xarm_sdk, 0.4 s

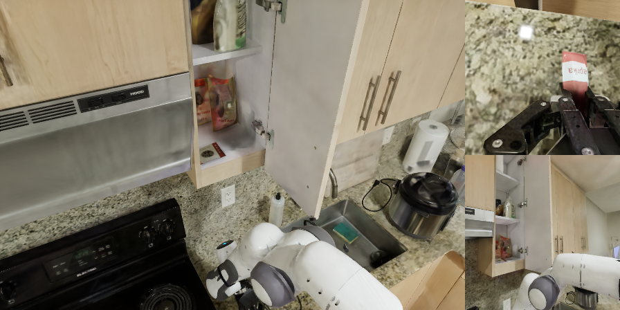R 457 82 21, -54 -16 -83, -28 96 0, 16. Camera -60 385 1276, 74 -29 -61, -37 -93 0
arm.set_servo_cartesian([457.1, 82.3, 20.8, 179.8, -34.3, -163.4])
arm.set_gripper_position(158)

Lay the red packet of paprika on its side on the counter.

arm.set_servo_cartesian([457.5, 84.7, 19.7, 179.9, -34.3, -163.5])
arm.set_gripper_position(4)
